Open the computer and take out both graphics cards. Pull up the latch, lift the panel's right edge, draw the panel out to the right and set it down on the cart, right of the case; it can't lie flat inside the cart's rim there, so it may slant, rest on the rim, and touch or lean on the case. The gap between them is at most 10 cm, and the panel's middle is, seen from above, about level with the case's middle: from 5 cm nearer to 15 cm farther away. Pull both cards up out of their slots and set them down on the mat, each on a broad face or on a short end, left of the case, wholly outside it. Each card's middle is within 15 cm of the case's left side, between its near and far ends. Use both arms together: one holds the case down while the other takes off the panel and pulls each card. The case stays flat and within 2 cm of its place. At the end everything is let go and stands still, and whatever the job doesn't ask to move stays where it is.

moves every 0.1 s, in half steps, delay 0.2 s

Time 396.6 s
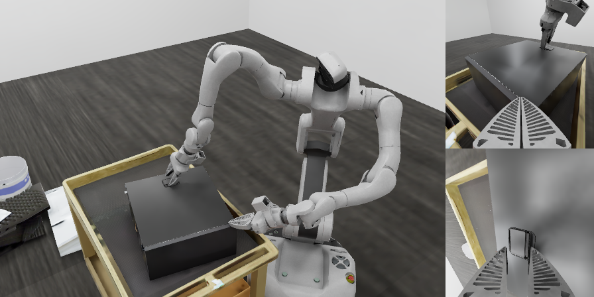C534 R438785605455586525535543416044e497630599 L508787537420550533538500592000e655730540 E447544

R498506508 L500506500
R497506510 L501506498
R497504510 L503506499
R498500508503502499500 L501506498
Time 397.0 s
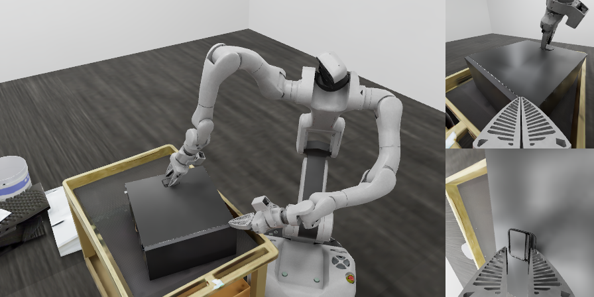C534 R438787605455586525535542416044e497631599 L508787537420550533538500592000e655730540 E447544

R499494506504502500500 L501506498
R499494506 L501506498
R499494506505502503500 L503506499
R500492507506502501500 L503506499
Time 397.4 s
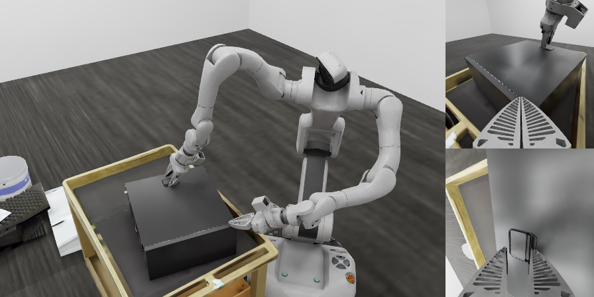C534 R438787605455585525535543417044e497632598 L508787537420550533538500592000e655730540 E447544

R499492509506502501500 L501506498
R500494507 L501506498
R500496507505502503500 L501506498
R499494509510502503500 L501506498
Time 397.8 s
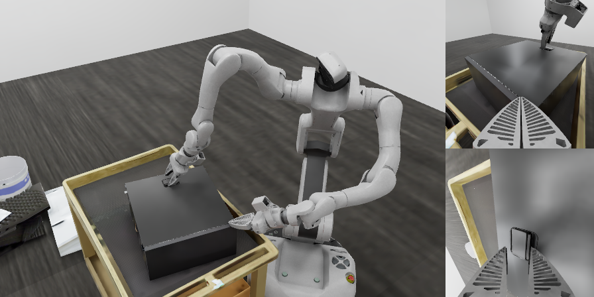C534 R437786605454584528534546418045e497632596 L508787537420550533538500592000e655730540 E447544

R499494509511502504500 L501506498
R498494511508502502500 L501506498
R500494512508502502500 L501506498
R500494512510502503500 L501506498
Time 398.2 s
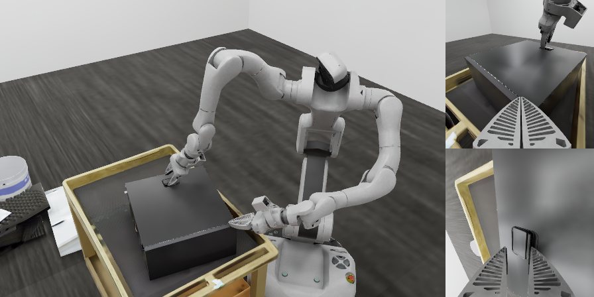C534 R437785605452581532533551421045e498633593 L508787537420550533538500592000e655730540 E447544

R500494512511502504500 L501506498
R500494512510502503500 L501506498
R500494516513502505500 L501506498
R500494516519502507500 L501506498
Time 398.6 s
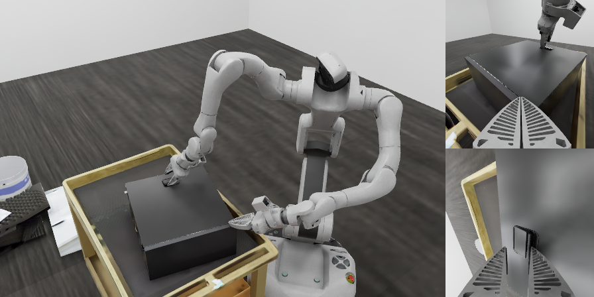C534 R437784605449578536532556424045e498636589 L508787537420550533538500592000e655730540 E447544

R499494518523502509500 L501506498
R501496514516502505500 L501506498
R503500514506502501500 L501506498
R504500509 L501506498
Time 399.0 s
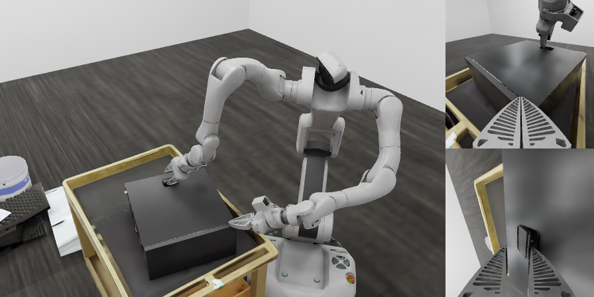C534 R436783606446571544529566430045e499639584 L508787537420550533538500592000e655730540 E447544

R505500508 L501506498
R505500508 L501506498
R505500508 L501506498
R504500505 L501506498
L501506498
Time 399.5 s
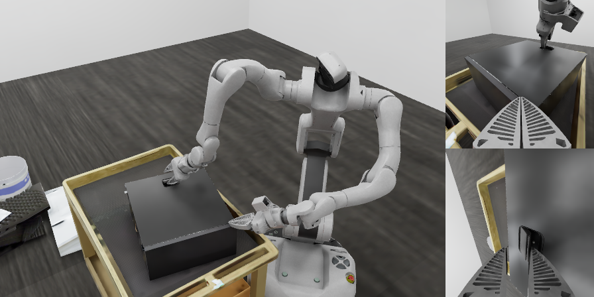C534 R437783607446570546528567431045e499640583 L508787537420550533538500592000e655730540 E447544

L501506498
L501506498
L501506498
R500504500506500501490 L501506498
R500508500510500503490 L501506498
R500512500510500503500 L501506498
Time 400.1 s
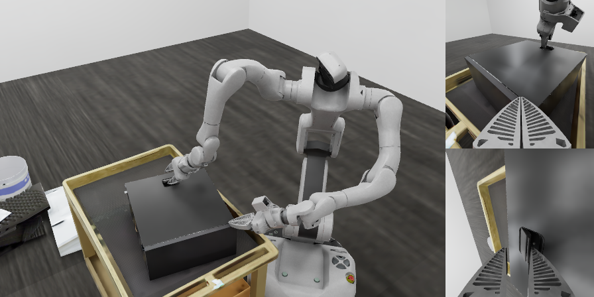C534 R437783607446570547528567432042e499641582 L508787537420550533538500592000e655730540 E447544

R498508499508500502500 L501506498
R498508499506500501490 L501506498
R498508499504498500490 L501506498
R498508499503498502500 L501506498
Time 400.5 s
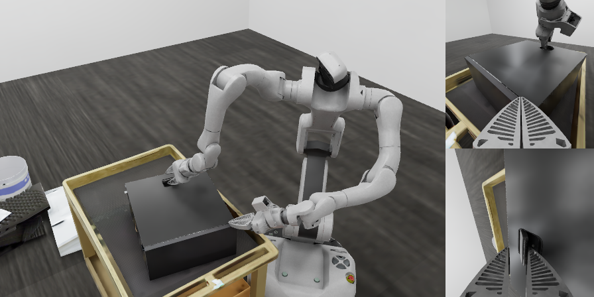C534 R437784608444566551526572436032e499645579 L508787537420550533538500592000e655730540 E447544

R498506499505500503500 L501506498
R498504496 L501506498
R498506496500500500490 L501506498
R499506497500500500490 L501506498
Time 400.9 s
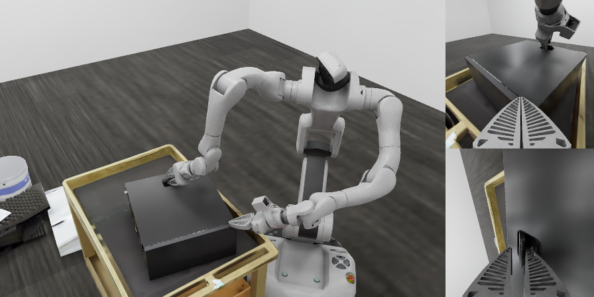C534 R437786608443563553525574438025e499648576 L508787537420550533538500592000e655730540 E447544

R498506499500500500495e507504488 L501506498
R499504502e507504488 L501506498
R497504501 L501506498
R498504499 L501506498
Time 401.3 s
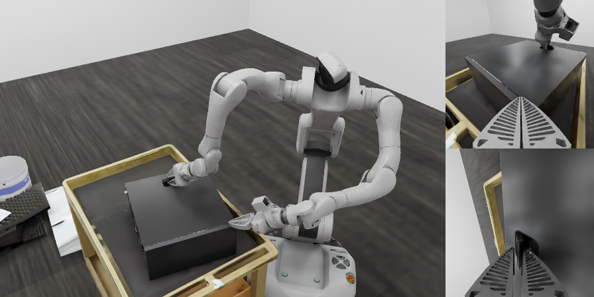C534 R437787608444563553525574438015e500649575 L508787537420550533538500592000e655730540 E447544

R497502498 L501506498
R496502500 L501506498
R496504500498498499500 L501506498
R495504501 L501506498
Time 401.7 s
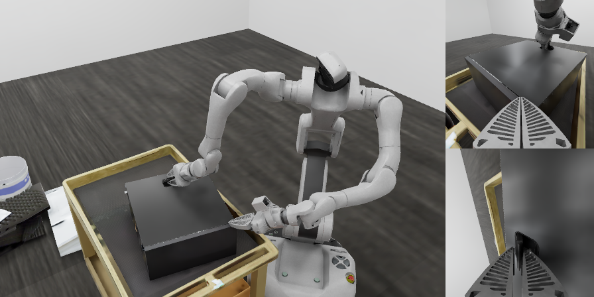C534 R437787608444563553525574438015e500650575 L508787537420550533538500592000e655730540 E447544

R495502501498500499500 L501506498
R494502499 L501506498
R495500497497498501485e505496496 L501506498
R495500497497498501485e506496494 L501506498
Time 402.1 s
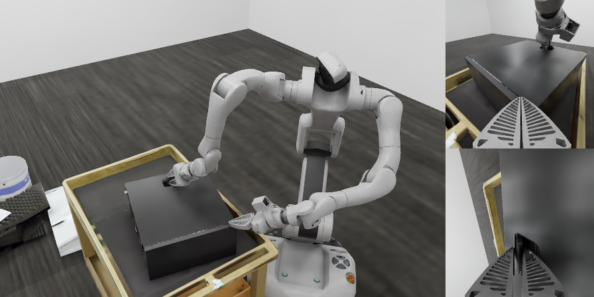C534 R437788609444564553526574437015e500650575 L508787537420550533538500592000e655730540 E447544

R494496499499500502490 L501506498
R494496499500500500490 L501506498
R496498500500500500490 L501506498
L501506498
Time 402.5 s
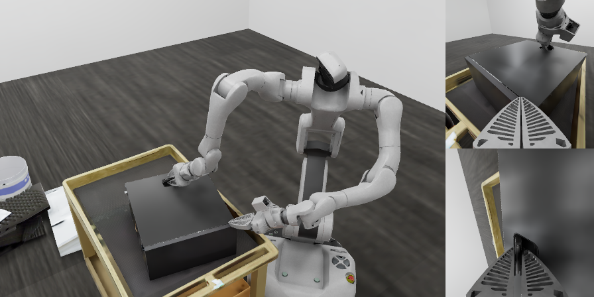C534 R437788609444565552526573437011e500650575 L508787537420550533538500592000e655730540 E447544

L501506498
L501506498
L501506498
L501506498
L501506498
L501506498
L501506498
R497484498505500503490 L501506498
R498468496509500505490 L501506498
R499462497511500504490 L501506498
R500466496510498503490 L501506498
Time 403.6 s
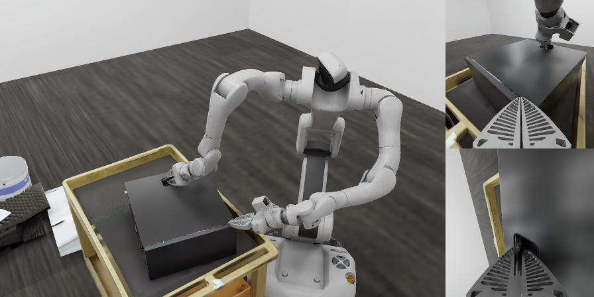C534 R436786609443563553525575438011e501649574 L508787537420550533538500592000e655730540 E447544

R500478504 L501506498
R496488514 L501506498
R491494523 L501506498
R488498521e500500500 L501506498
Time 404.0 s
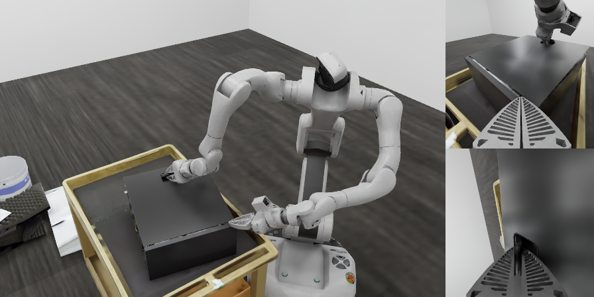C534 R436781610442559556524578443011e503648573 L508787537420550533538500592000e655730540 E447544

R492500514e502502497 L501506498
R491490515 L501506498
R488482523 L501506498
R486468524498500499490 L501506498
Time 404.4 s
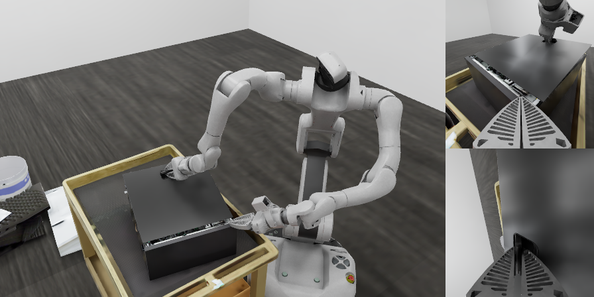C534 R434780615442559556524578443011e503645574 L508787537420550533538500592000e655730540 E447544

R487462518494500499490 L501506498
R490460517494500499490 L501506498
R489460514494498499490 L501506498
R487460513494498499490 L501506498
